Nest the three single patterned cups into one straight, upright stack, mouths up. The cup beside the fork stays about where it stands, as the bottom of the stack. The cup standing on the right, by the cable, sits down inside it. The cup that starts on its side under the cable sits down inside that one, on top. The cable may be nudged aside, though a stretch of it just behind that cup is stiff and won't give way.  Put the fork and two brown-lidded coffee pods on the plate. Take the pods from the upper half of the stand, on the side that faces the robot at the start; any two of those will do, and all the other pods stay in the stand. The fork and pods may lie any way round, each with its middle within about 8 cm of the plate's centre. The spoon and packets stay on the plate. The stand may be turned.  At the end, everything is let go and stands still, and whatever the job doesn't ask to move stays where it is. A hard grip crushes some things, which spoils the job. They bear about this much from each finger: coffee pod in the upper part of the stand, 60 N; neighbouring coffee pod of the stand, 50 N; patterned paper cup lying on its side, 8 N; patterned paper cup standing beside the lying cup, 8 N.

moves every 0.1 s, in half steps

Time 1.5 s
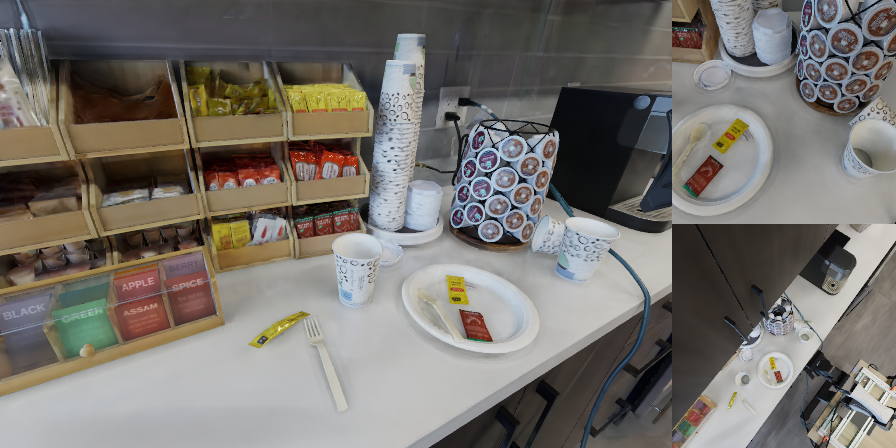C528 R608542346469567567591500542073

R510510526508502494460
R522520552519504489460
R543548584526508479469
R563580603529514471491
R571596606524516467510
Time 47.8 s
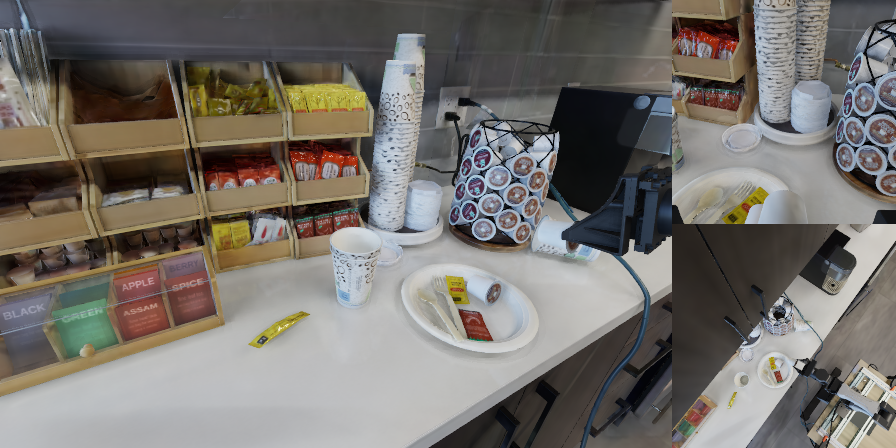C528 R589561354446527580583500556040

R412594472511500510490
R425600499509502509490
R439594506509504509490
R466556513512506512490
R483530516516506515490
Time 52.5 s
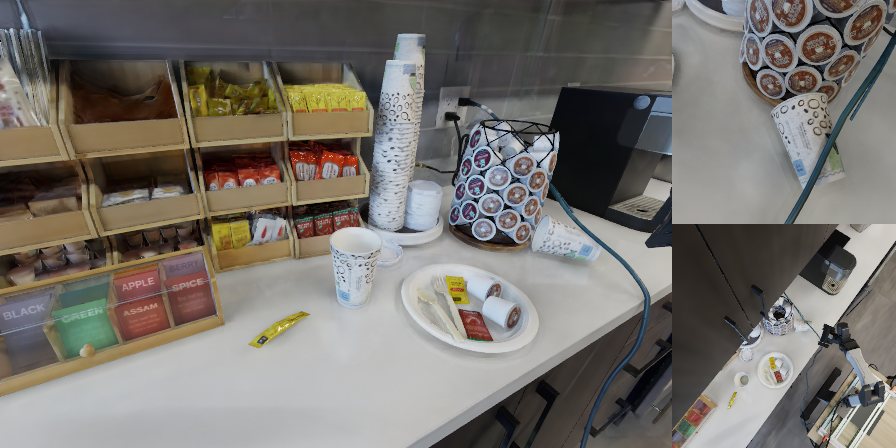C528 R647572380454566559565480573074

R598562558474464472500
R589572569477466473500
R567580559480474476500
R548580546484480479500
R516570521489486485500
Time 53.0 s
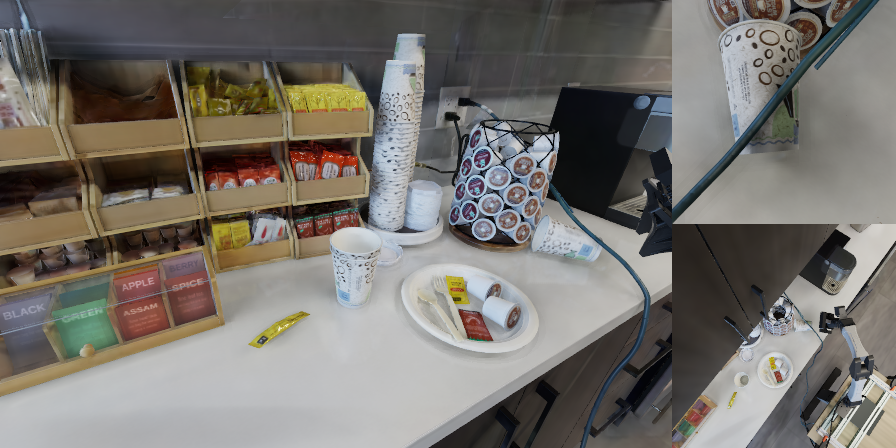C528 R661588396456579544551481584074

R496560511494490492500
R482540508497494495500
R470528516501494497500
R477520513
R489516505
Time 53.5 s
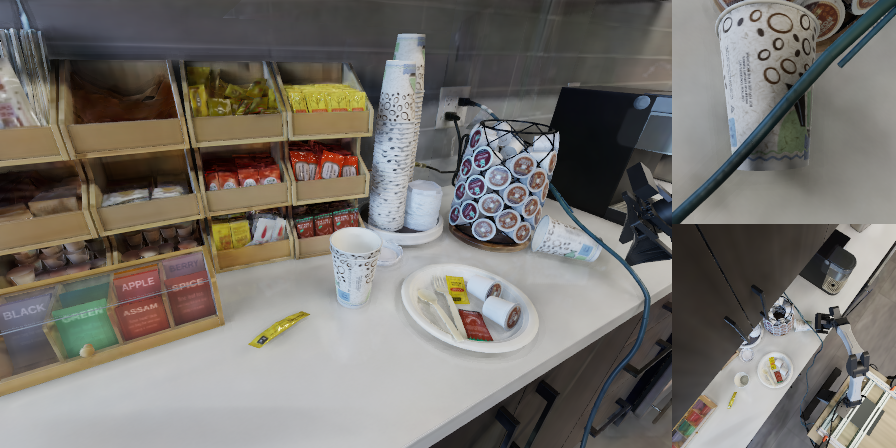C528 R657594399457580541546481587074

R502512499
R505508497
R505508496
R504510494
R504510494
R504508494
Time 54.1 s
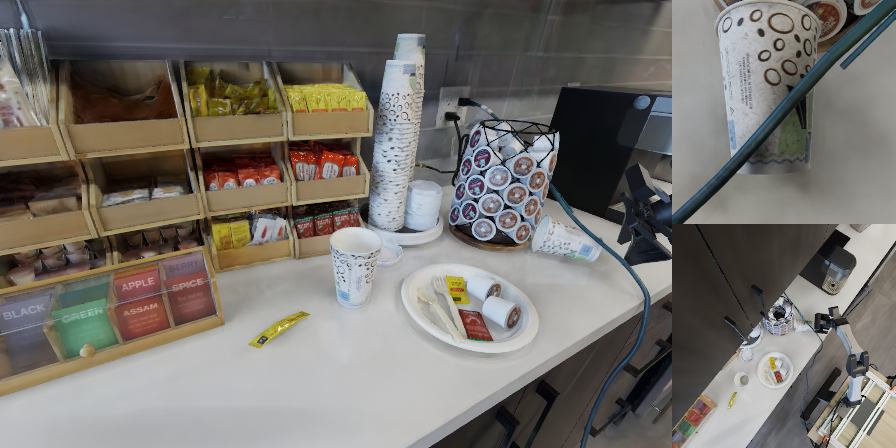C528 R657595399457580541546481587074

R503506497
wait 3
R488504503500496500500
R475506507500492500500
R466508511500490500500
R459504517502490499500
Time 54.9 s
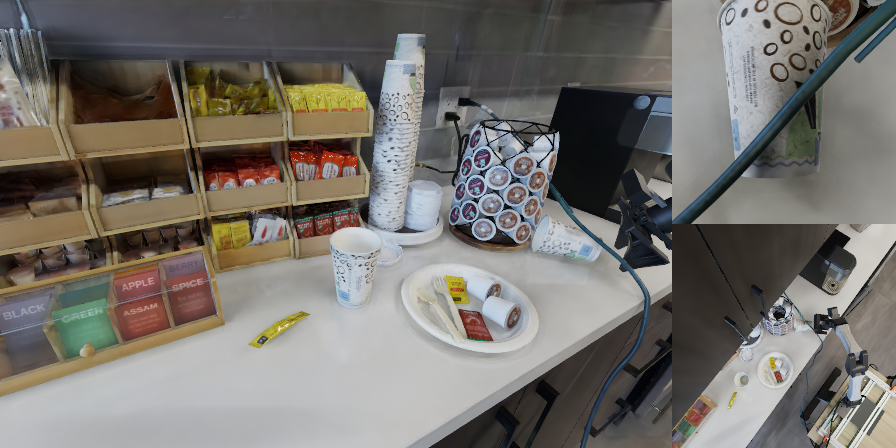C528 R656598398456581538545483588074

R453494522504490498500
R453484528506494499500
R460478532506496499500
R460480532506498499500
R458482533506498499500
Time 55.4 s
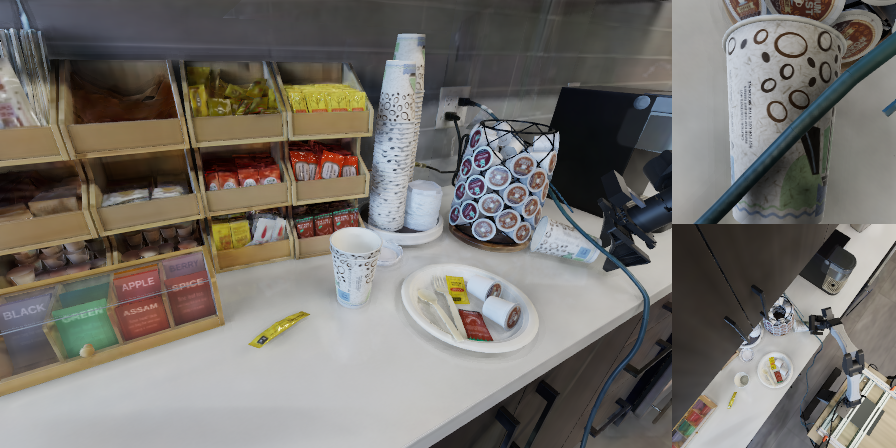C528 R649599400455582537542483589074

R453484528
R452484529507498501500
R450484530507498501500
R446482531508498503500
R442482536508498503500
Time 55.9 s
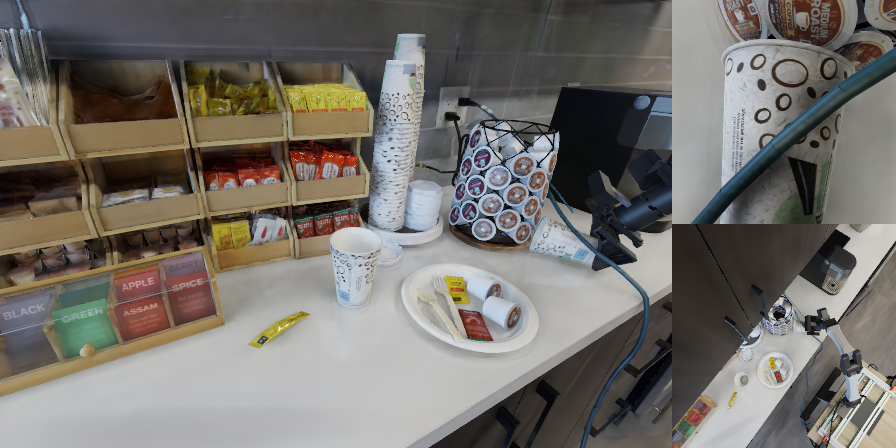C528 R645600402457583536543484589074

R448480531509496505500
R455482527509496505500
R457480526510494507500
R457480526510494507500
R457480526510492507500
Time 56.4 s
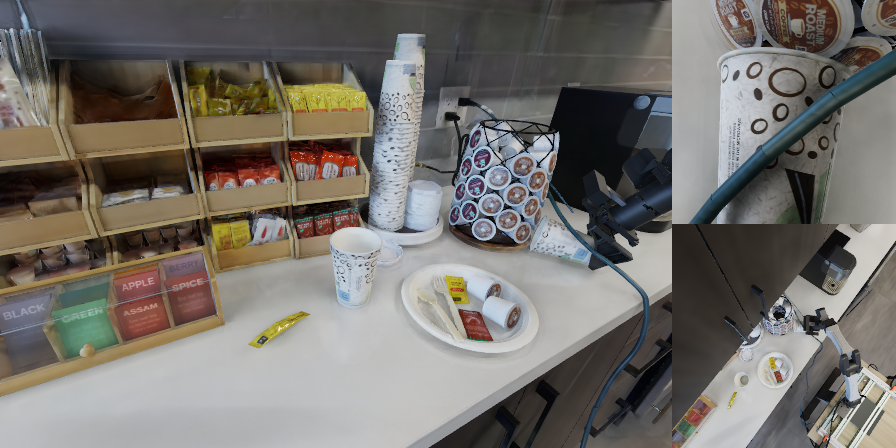C528 R644600403459584536544484588074

R457480526511492506500
R459480526511492506500
R464482521510494507500
R483486510505496506500
R498492501
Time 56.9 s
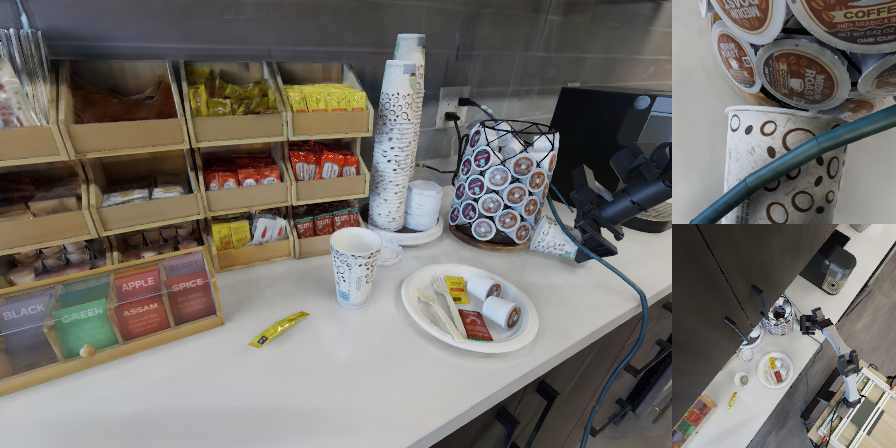C528 R638598407457581539541480589074

R504498494
R505500491
R506502493
R506502493
R507502492
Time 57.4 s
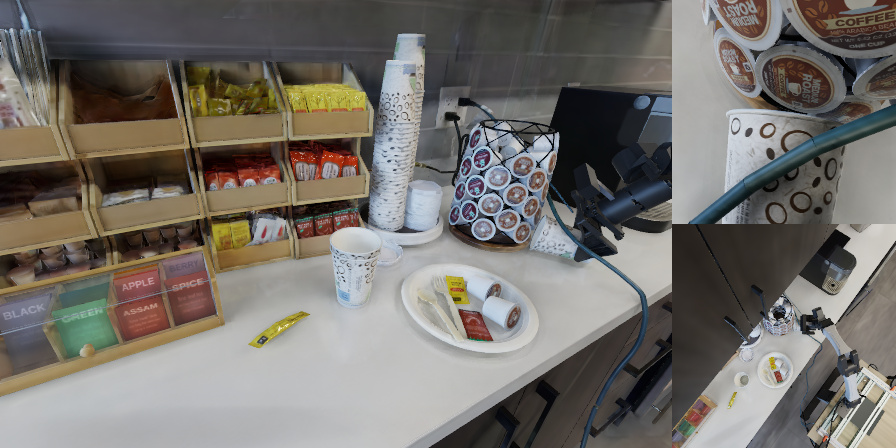C528 R637597407454580539541480589074

R507502492
R507504492
R506504493
R506502493
R506504493497502497489
R506504493497502497489
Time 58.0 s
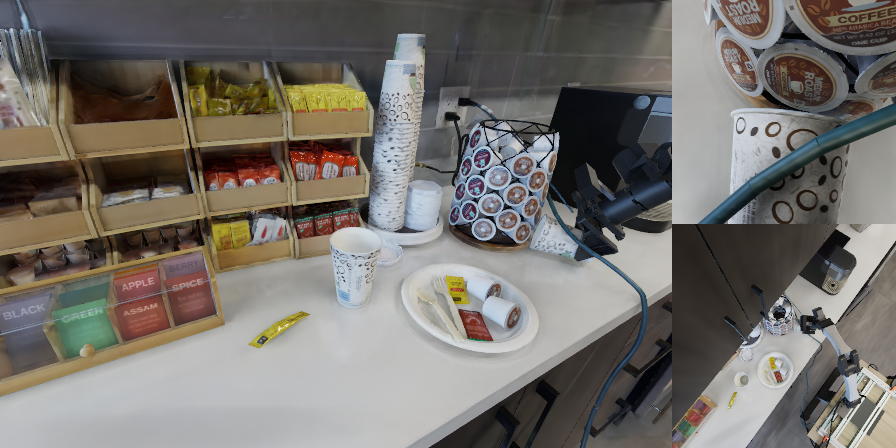C528 R638597406454580538542481589065

R505502496
R505502497
R505502497
R505502497
R505502497
R505502497
R505502497
R505502497
R504502498
R504502498
R504500498
R504502498
R504502498
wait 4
R514496491
R525494486
R545492479
R558492469
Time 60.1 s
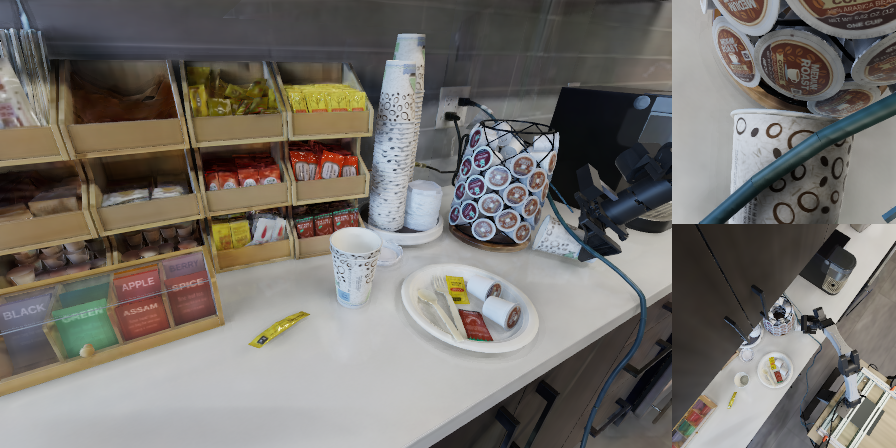C528 R640597405456581538542481589065

R574492464
R579490466501498497500
R587488479501498488500
R594486489501498478500
R603482503500498467500
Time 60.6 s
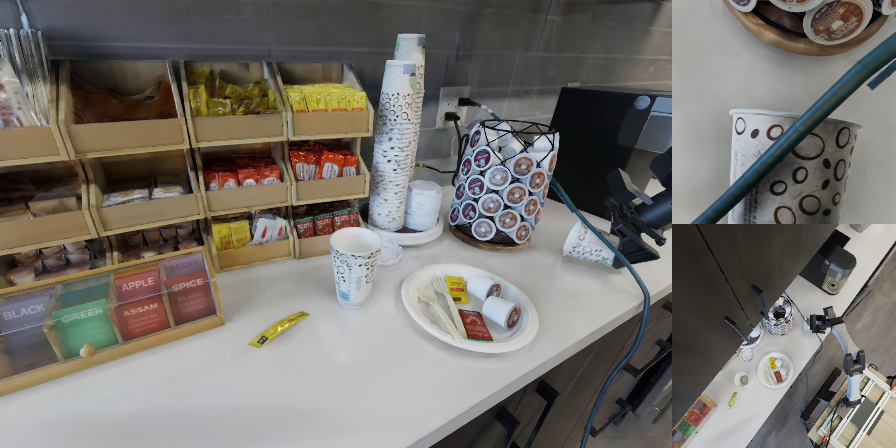C528 R655597399462585535543483589066

R614480513501500460500
R616488521501502455500
R612498519498502453500
R595510515495502447500
R579518514494504443500
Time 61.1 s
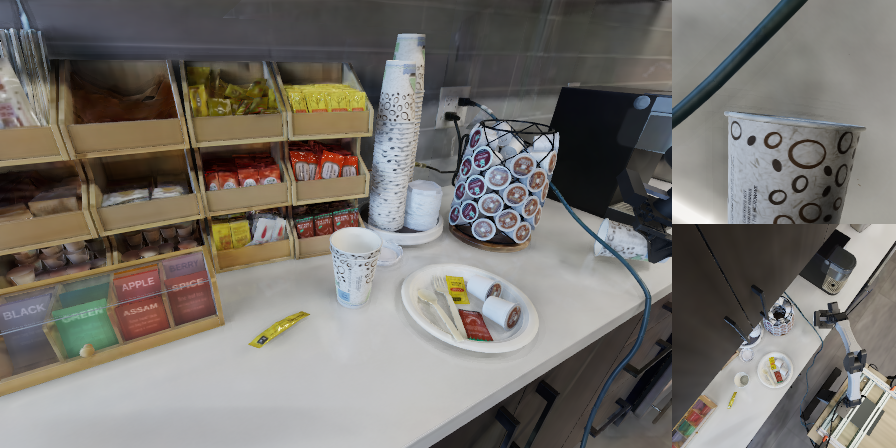C528 R674594400488594533540474588065

R560518512495502452500
R545516517499502459500
R526508523503498474500
R516504526506496484500
R511506528507496492500
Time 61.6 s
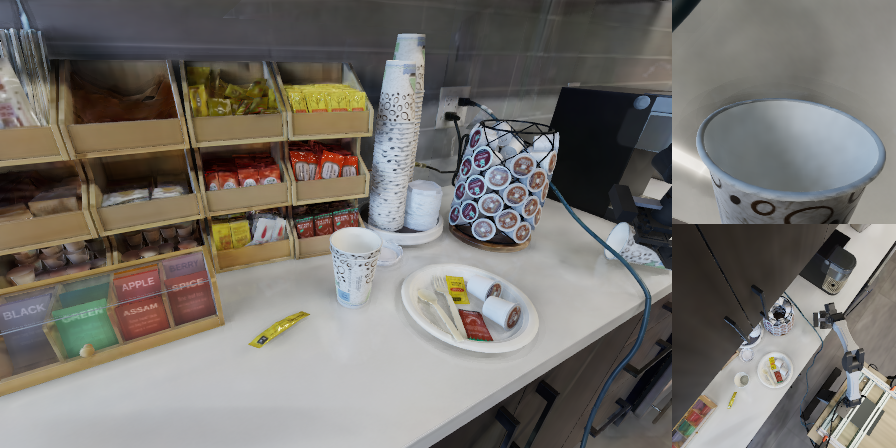C528 R680596398509596527537472589065

R507506530509496496500
R503506530511494499500
R501504530511494499500
R500504529509494500500
R499504522507496501500
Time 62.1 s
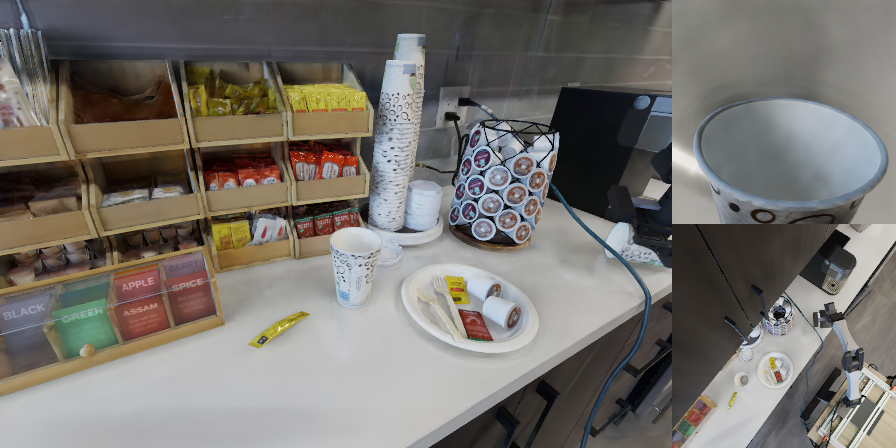C528 R681596401511595529535469588065

R498504514505498502500
R496504506
R496504500
R497504497
R496504495
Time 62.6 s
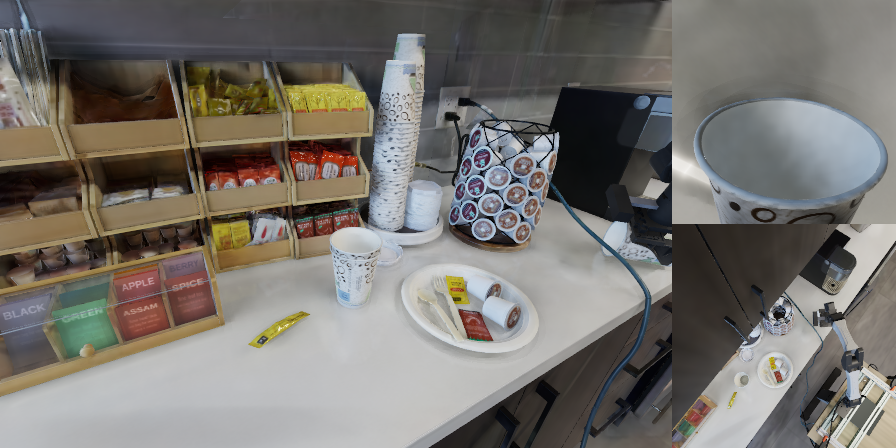C528 R681596403511594532534467588065

R497504495
R497504495
R496504495
R497504495
R497504495
R497504495
R497478495
R497452495
R494420505510506513500
R494392520527514521500
R497402532546526534500
R502408537560536545500
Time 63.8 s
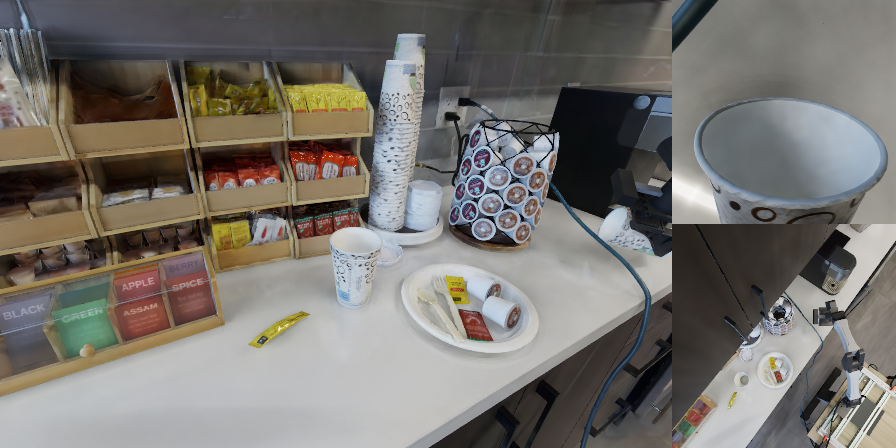C528 R677591404499593537543467584065

R511410539571544549500
R518410549576548551500
R516412559578548550500
R511412563581546551500
R511410561581544551500
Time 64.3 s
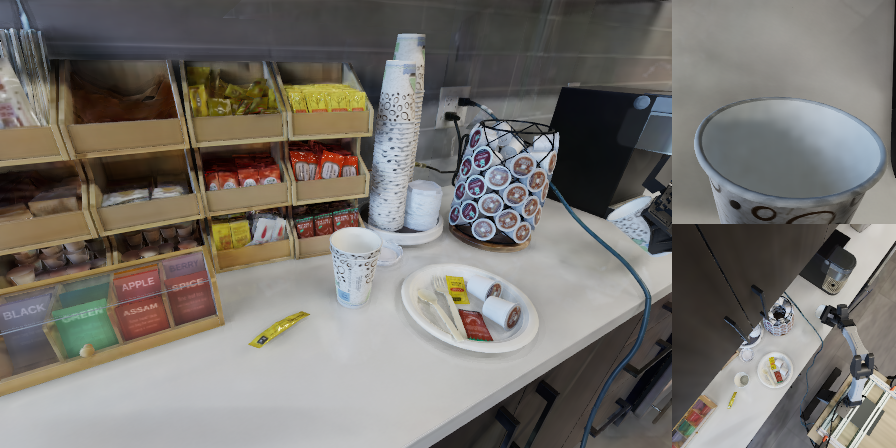C528 R679591404487575565575465556065

R513404558583546550500
R518398558583546550500
R521392554584546549500
R522388552584546547500
R522386547582546548500
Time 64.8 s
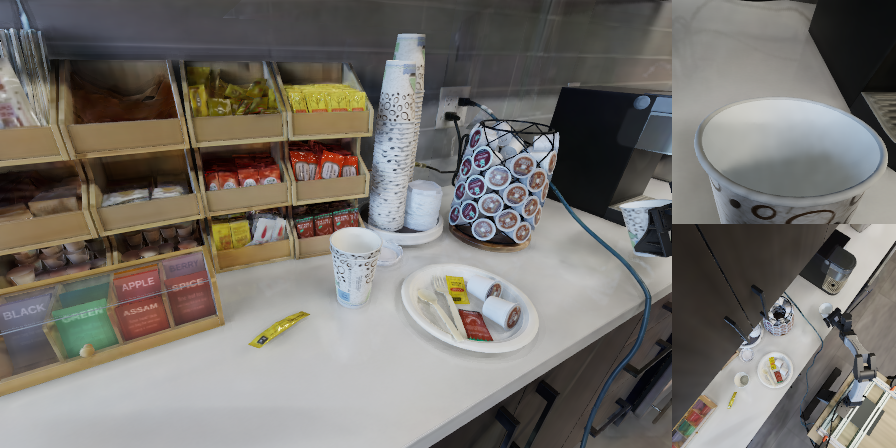C528 R679593406488549586594479525065

R523388545578546545500
R527398540576546544500
R527444529556538531500
R524496518539528522500
R521526508523520511500
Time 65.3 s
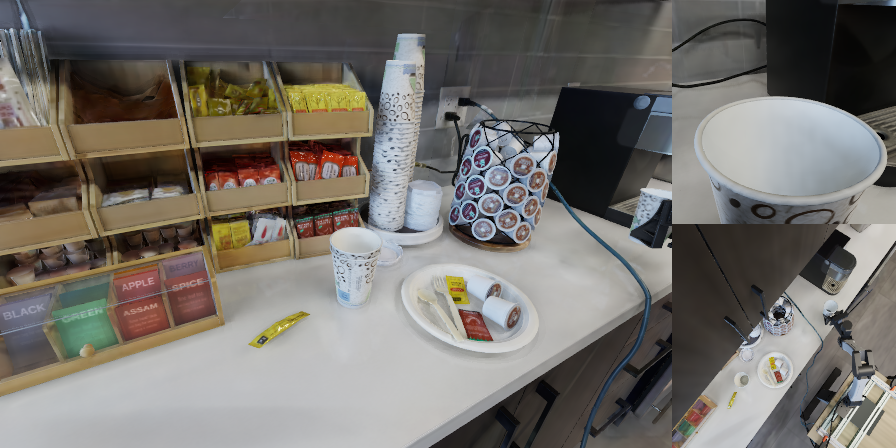C528 R680590410499518598600499501065

R518530505516514506500
R519512507514512502500
R520492510515512500500
R519482509513510499500
R519482507511510499500
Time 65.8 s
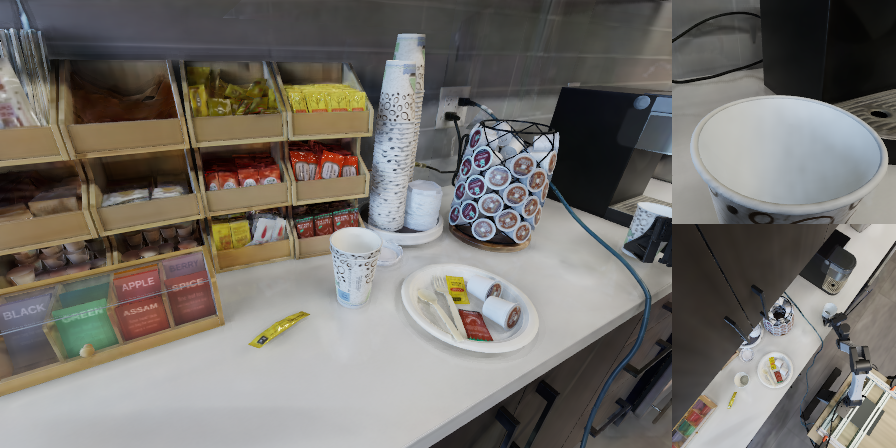C528 R681597410501514599600501499065

R518482505508510498500
R518482505506510499500
R518482505506510499500
R518482505506510499500
R515482504506510499500
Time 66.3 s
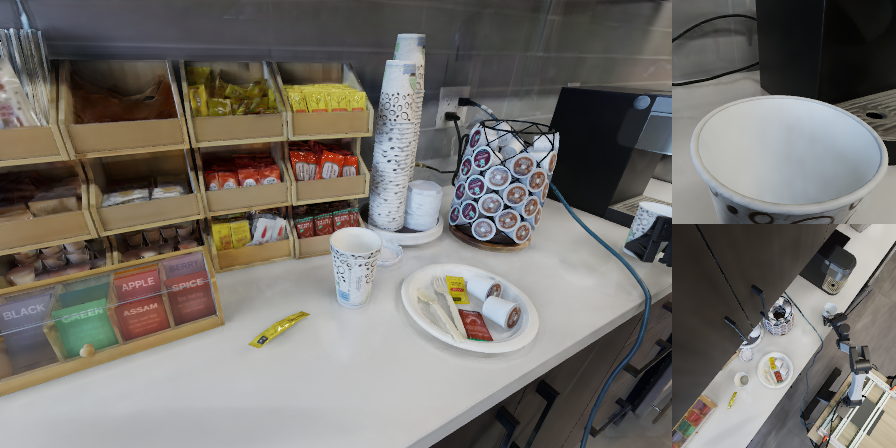C528 R681597410503513599600501497065

R512484503506506499500
R508486503
R503490503
R501494502
R501496502
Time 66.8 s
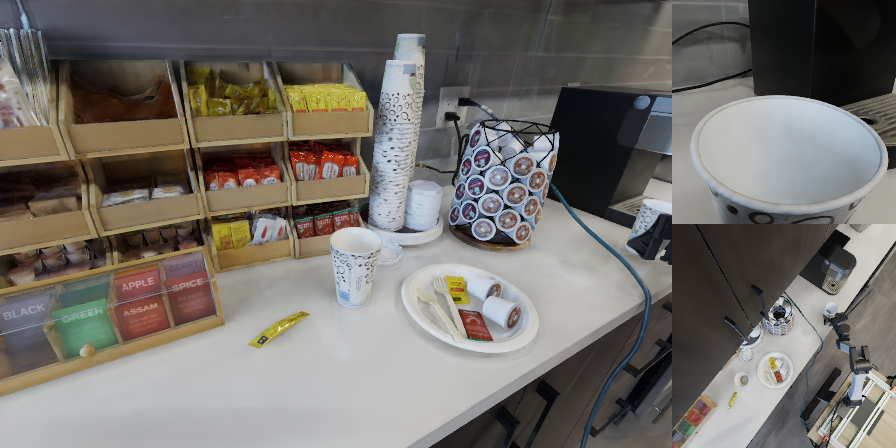C528 R683595410505511599600501495065

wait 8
R498502501
R499508503
R501512502
R501518502
R500518500498500501509
R500514500498500501509
R500506500500500500507
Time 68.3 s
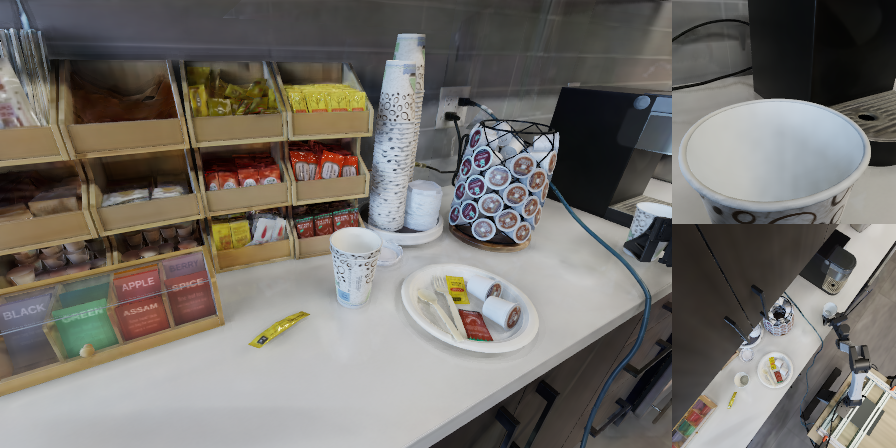C528 R683597410505511599600501495075

R499504503
R498506501
R500506500
R501508497
R500506500
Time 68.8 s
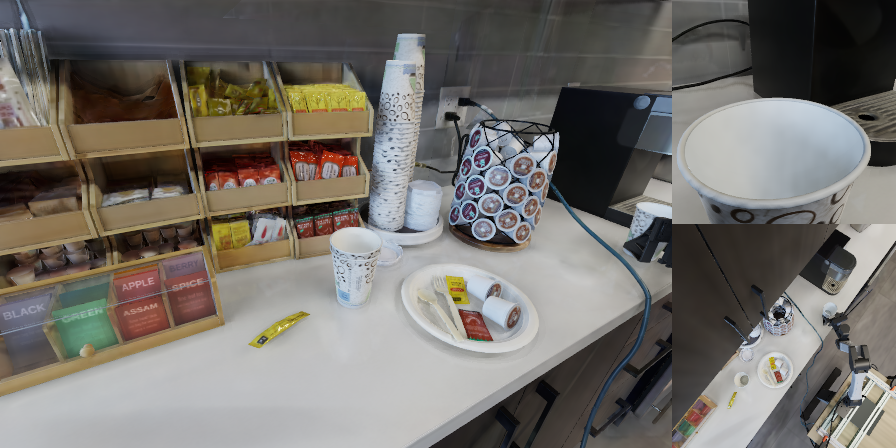C528 R683597410505511599600501495074

R498488486
R498472472502500499500
R496460444
R494442426
R497420413505498496500
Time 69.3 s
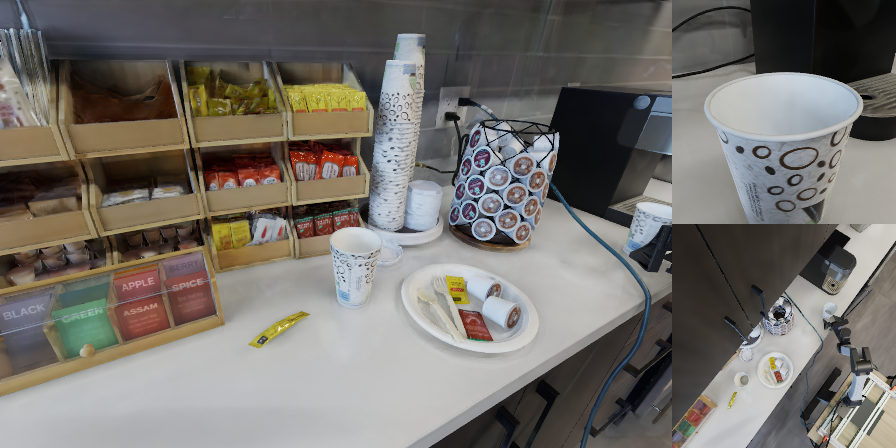C528 R681598401505516599600503494074

R498412410504498494500
R489408434494496487460
R479412459480494481460
R471422480468492478469
R465440485456492476491
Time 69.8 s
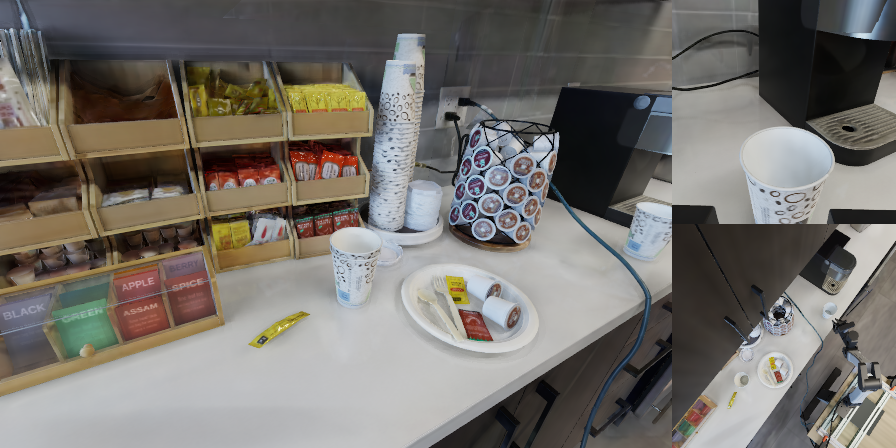C528 R680578393505518598600494496026

R462454489447494476509
R465466481441496477500
R469472470438498476500
R472472464435498475500
R476478458441498477500
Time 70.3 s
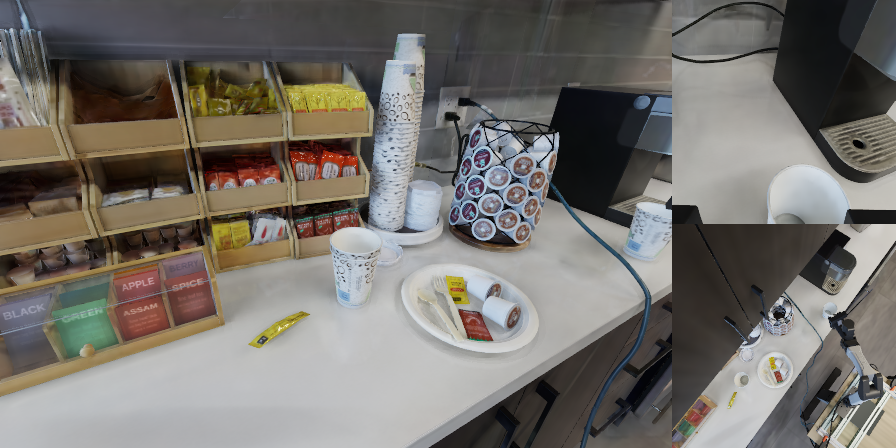C528 R673564398505540591598480503029

R480482456448498478500
R489502452460500485500
R496518453469502490500
R499522461477502493500
R499512470485500496500
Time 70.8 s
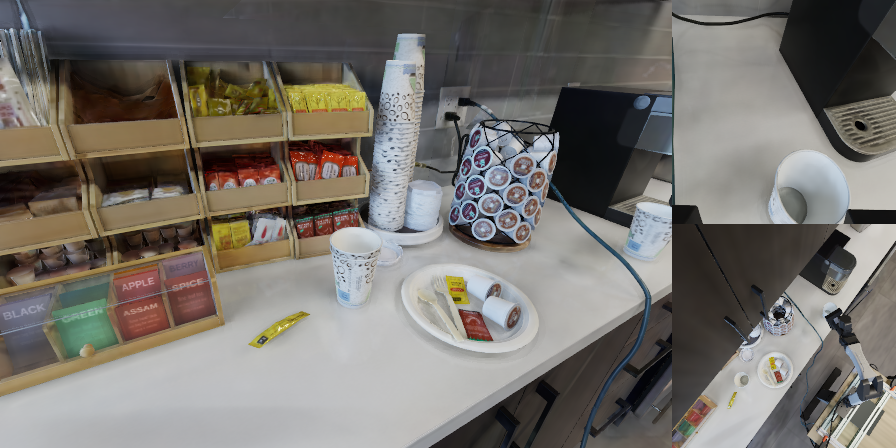C528 R671562395508555583597475507029

R499502478491500495500
R497496484494498496500
R497492488
R497488493
R497484497
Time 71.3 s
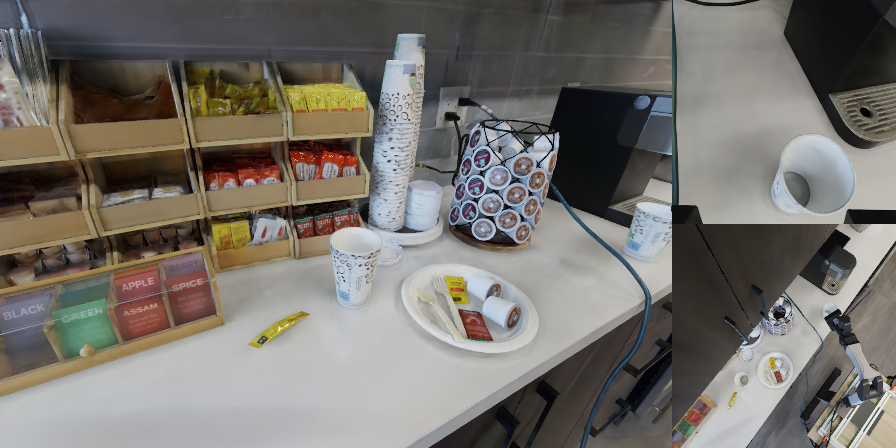C528 R671565392508559580596474509029

R498482501
R499484503
R501490502
R502496504
hold
